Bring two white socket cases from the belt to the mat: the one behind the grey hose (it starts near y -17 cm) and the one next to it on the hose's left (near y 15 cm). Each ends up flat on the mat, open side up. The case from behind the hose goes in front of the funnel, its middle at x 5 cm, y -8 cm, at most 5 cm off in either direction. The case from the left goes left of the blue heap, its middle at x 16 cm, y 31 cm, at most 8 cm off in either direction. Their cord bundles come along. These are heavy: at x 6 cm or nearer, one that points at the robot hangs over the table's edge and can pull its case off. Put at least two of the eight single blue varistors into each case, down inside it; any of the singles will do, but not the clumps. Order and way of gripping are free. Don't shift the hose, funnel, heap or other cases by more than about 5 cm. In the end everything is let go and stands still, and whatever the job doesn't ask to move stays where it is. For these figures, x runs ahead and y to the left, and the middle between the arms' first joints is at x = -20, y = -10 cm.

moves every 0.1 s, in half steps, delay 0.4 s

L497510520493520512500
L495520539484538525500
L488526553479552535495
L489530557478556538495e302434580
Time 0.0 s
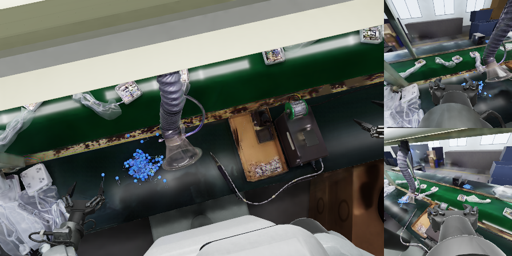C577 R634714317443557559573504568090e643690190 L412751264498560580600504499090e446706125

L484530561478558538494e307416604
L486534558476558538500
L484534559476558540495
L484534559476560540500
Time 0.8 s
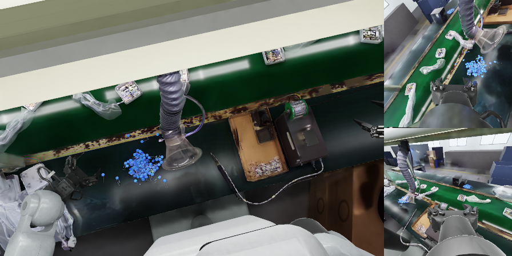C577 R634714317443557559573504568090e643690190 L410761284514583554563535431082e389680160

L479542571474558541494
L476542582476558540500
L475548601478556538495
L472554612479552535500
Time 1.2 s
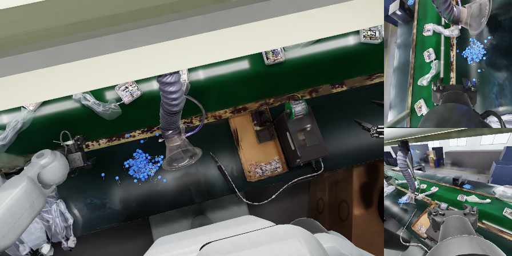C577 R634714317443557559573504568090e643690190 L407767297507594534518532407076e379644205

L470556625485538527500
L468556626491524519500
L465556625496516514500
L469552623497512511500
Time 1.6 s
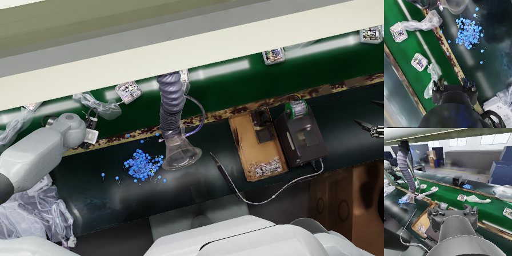C577 R634714317443557559573504568090e643690190 L404776314492598517471514405070e392638242

L472540598498508509500
L478528575500506506500
L483512540
L492504517
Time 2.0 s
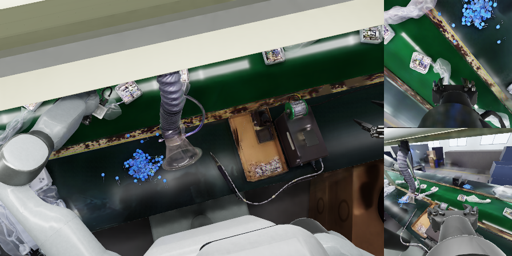C577 R634714317443557559573504568090e643690190 L399788337483598512452503412069e408651264

L497498503
hold
hold
L500524500
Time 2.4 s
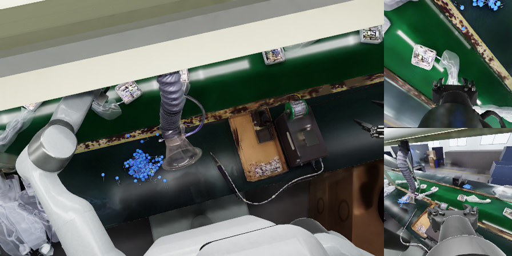C577 R634714317443557559573504568090e643690190 L396793350480597512449500414069e416663272

L499544502498498501500
L495558504
L490554509
L488542508
L492532507
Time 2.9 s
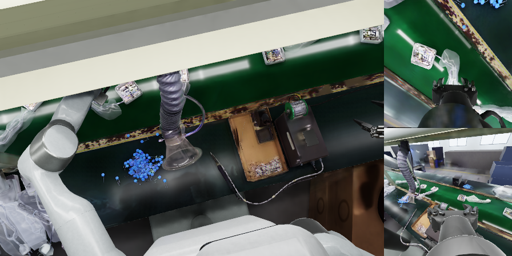C577 R634714317443557559573504568090e643690190 L395795350479597512449500414069e417665272

L496516507502500501490
L498510507502500499490
L499504504502500499460
L501502502500500500460
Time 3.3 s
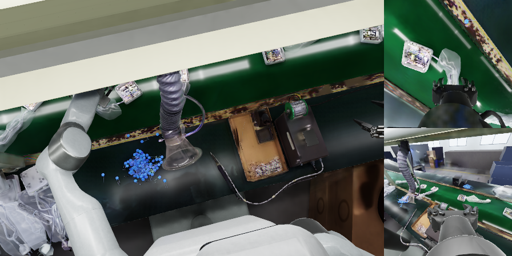C577 R634714317443557559573504568090e643690190 L394805350479597511450499413069e421676273

L502500501500500500460
L501500502500500500460
L501500502500500500461
L501500502500500500461
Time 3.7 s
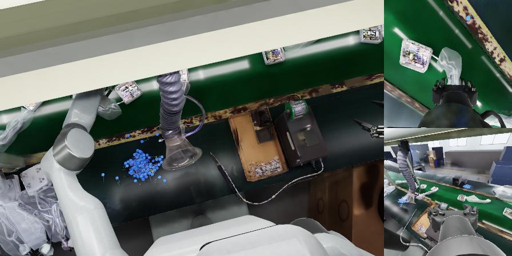C577 R634714317443557559573504568090e643690190 L393807351479597512450500413046e422679273

hold
hold
L502474501500496500490
L502448501500492500490
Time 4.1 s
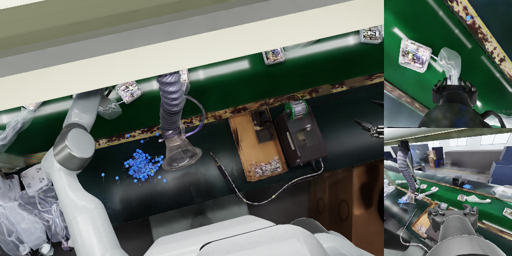C577 R634714317443557559573504568090e643690190 L393807351479597512450499414040e422678273

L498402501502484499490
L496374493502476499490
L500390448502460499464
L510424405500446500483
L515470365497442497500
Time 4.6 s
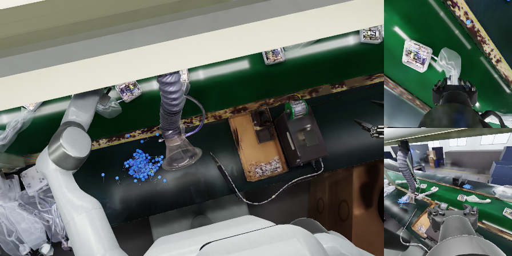C577 R634714317443557559573504568090e643690190 L394800351478597510454499411039e420672273

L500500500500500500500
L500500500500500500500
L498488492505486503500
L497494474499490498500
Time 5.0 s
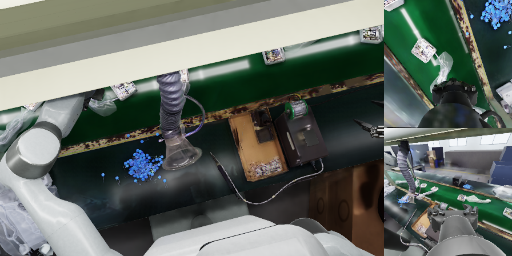C577 R634714317443557559573504568090e643690190 L392781338475597504486501401000e410655267

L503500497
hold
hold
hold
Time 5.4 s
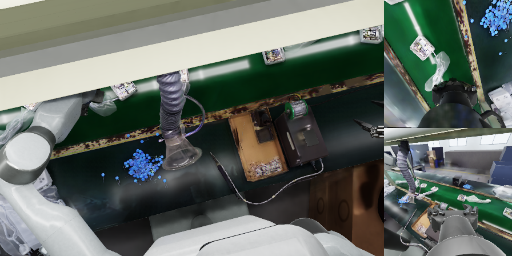C577 R634714317443557559573504568090e643690190 L392780336475597503492501400000e407653265

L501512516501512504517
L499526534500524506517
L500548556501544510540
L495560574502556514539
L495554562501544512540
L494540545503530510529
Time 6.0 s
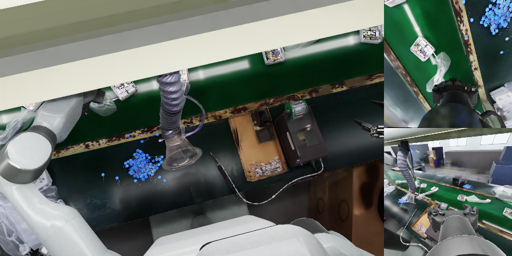C577 R634714317443557559573504568090e643690190 L393782338474596505486501401007e409654266

L490516524502516506516
L495506506501504502507
L495498504
L496498501
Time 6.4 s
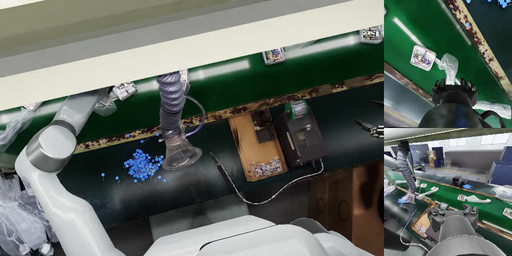C577 R634714317443557559573504568090e643690190 L394792350470594516454500411057e416662272

hold
hold
hold
hold
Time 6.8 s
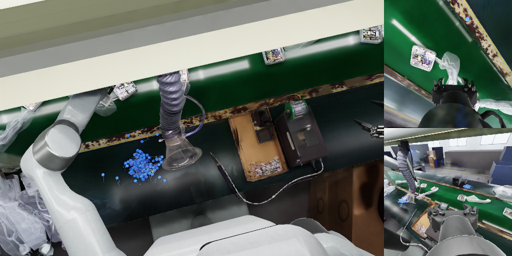C577 R634714317443557559573504568090e643690190 L393793352469594517451500413068e418665273

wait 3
L491518505
L483536507
L481552507
L484556511
L486544510
L490534507
L494518508501498502492
L499512504500498500492
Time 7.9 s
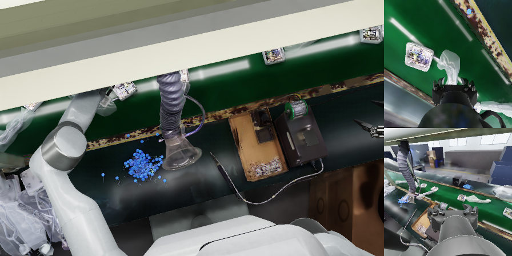C577 R634714317443557559573504568090e643690190 L389800353469594517451500413068e420672273

L503506503500500500460
L502504499500500500460
L504504499500500500460
L504504499500500500460
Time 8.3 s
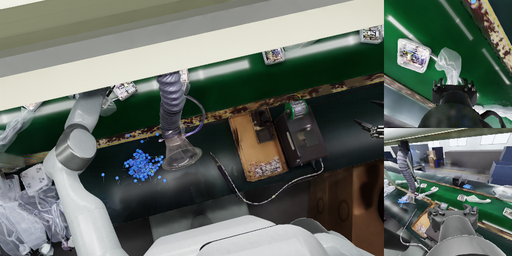C577 R634714317443557559573504568090e643690190 L387806355469593517451500413065e423680273

L504504499500500500461
L504504499499500498461
L504504499
L504504499
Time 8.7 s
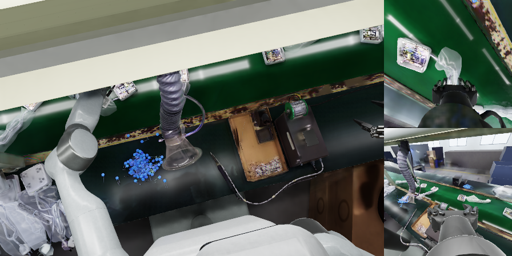C577 R634714317443557559573504568090e643690190 L387806355468593517451500413040e423681273

L504502499
L504502499
L504502499
L504502499
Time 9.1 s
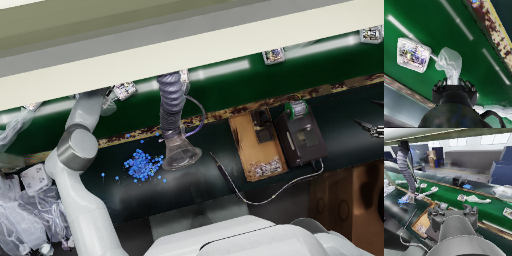C577 R634714317443557559573504568090e643690190 L387806355469593517451500413040e423681273

L504502499
L504502499
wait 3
L502478499500496500490
L502456499500494500490
L494410502501488502490
L485374504503480503490
L490376472503464503490
L497400432502452501490
L504448393500448500490
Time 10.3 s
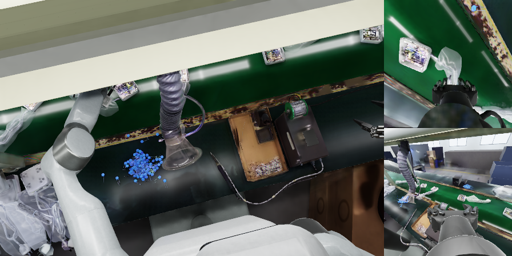C577 R634714317443557559573504568090e643690190 L389803353470594515454499411040e421676273

L507474379501446502490
L510492370498446501490
L507492373498446501490
L504492376501444502490
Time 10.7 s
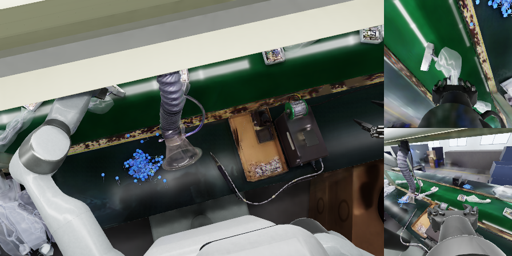C577 R634714317443557559573504568090e643690190 L388783344465594507481500402040e413659269

L505492374501444502490
L506492376501446502490
L497488374499446504490
L484484367498442509490
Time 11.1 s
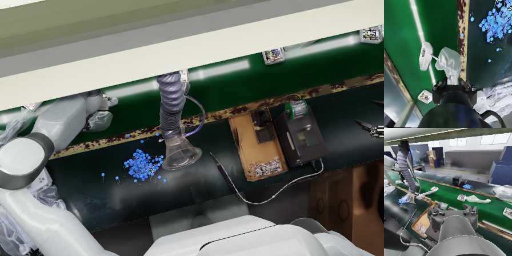C577 R634714317443557559573504568090e643690190 L390782317465593492522499402040e404651262

L481486354498438507490e531428499
L485488356497442505490
L492490365497446505490
L498492371499446502490e474472460
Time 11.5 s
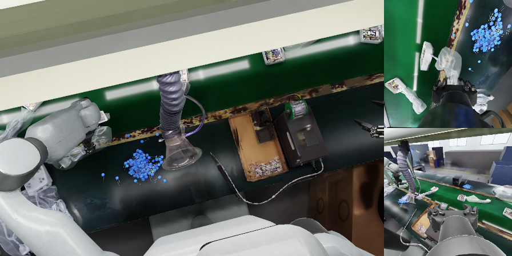C577 R634714317443557559573504568090e643690190 L395783293474594480558499418040e406640260

L499494375499448502490e473474456
L496494406499462502490
L497494432498474501490
L495494474501488502490e506488498
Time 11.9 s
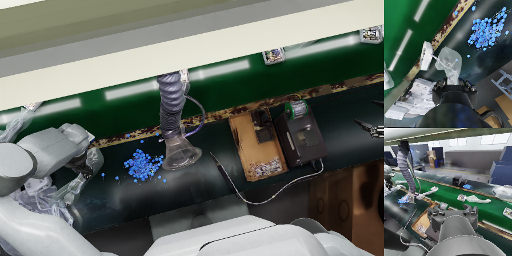C577 R634714317443557559573504568090e643690190 L395782265483594469586499450040e406631256

L491494492e514490511
L492494500
L493496498
L492496500
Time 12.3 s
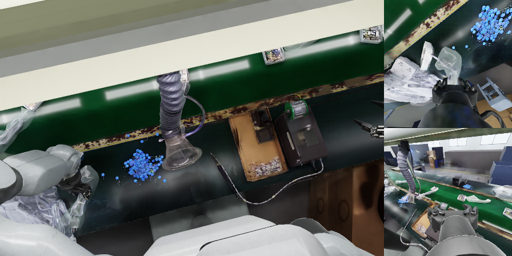C577 R634714317443557559573504568090e643690190 L396782248491593465596499473040e402628250

L492496502
L492496502
L496498501
hold
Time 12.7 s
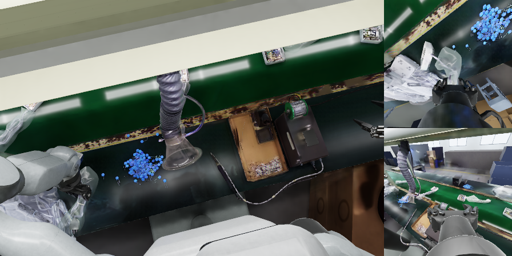C577 R634714317443557559573504568090e643690190 L396782248491593465596500473040e403627251

hold
hold
L501520498
L505540494
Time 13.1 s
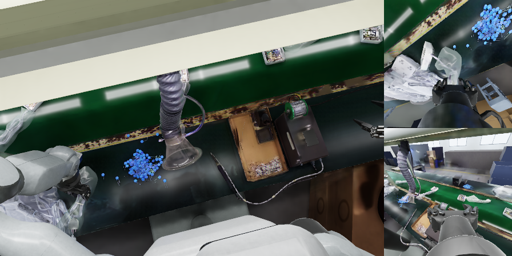C577 R634714317443557559573504568090e643690190 L396781248490593465596500473040e403627252

L525550480e524536545
L539548470e536532554
L545550460
L543556454
L538554466e521550536
L531550477e526548538
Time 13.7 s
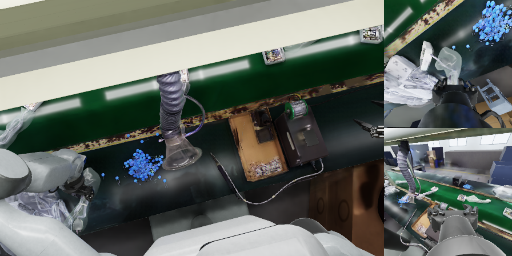C577 R634714317443557559573504568090e643690190 L398788247490594466596501474040e405632256

L516540485
L511532488
L509522495
L508516498
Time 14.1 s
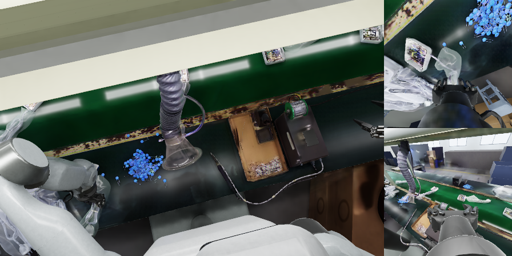C577 R634714317443557559573504568090e643690190 L405799240490593466596500473040e408641263

L504510499499500498507e520510517
L504506499e522506519
L500504500500500500521
L501504498500500500520
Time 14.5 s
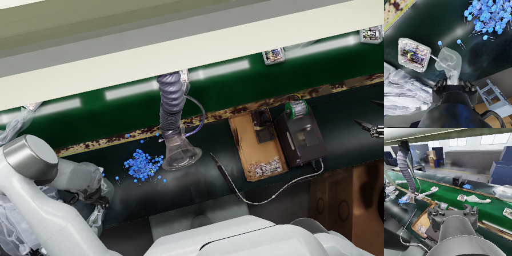C577 R634714317443557559573504568090e643690190 L407804238490593465596500473040e410646266

L502502499500500500515
L504502499500500500505
hold
hold
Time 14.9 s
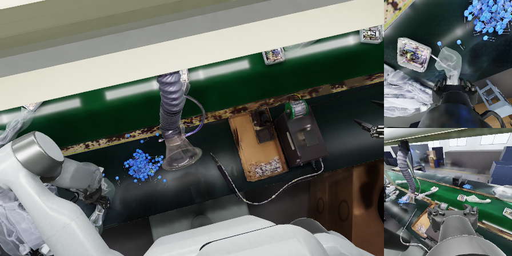C577 R634714317443557559573504568090e643690190 L407805238491593465596500473050e413647268

hold
hold
L502480499
L500458500
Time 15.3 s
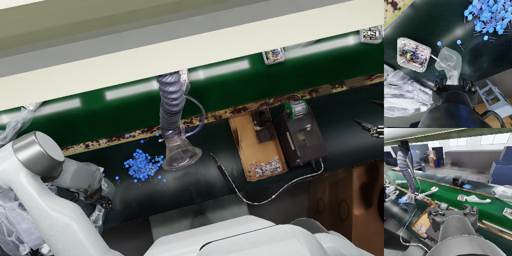C577 R634714317443557559573504568090e643690190 L407805238490593465596500473060e413646268

L501432512504490501496
L509418522511480501500
L519450544521462502486
L525490559530446502487
L529512564532442501480
L528514569532442501486
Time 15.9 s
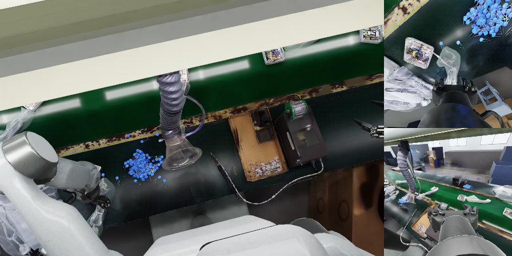C577 R634714317443557559573504568090e643690190 L408796240492594467598501478059e412639265

L534518580530450502483e442524452
L538524589525456501489e443542454
L539524576514474498493
L526520561506492498500
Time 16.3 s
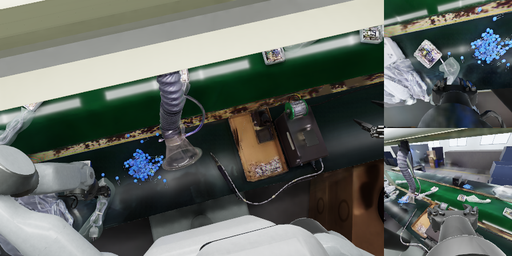C577 R634714317443557559573504568090e643690190 L413794252499599485599504516040e405633256

L510510535e488524493
L501502512e482514482
hold
hold
